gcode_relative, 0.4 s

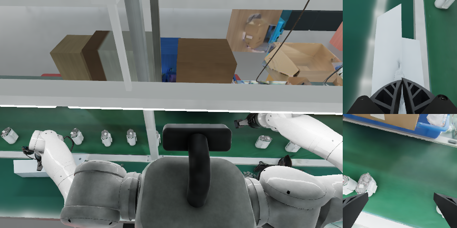R 470 -311 243, 57 14 -81, 27 -96 3, 89. L 305 686 124, 16 54 -83, 97 5 22, 8. Camera -145 39 951, 69 2 -73, 3 -100 0

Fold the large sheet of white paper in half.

T1 G91 G1 X0.0 Y0.0 Z0.0 A0.0 B0.0 C0.0 S89.2
T2 G91 G1 X44.1 Y3.1 Z-27.7 A0.1 B-1.7 C-0.1 S0.0
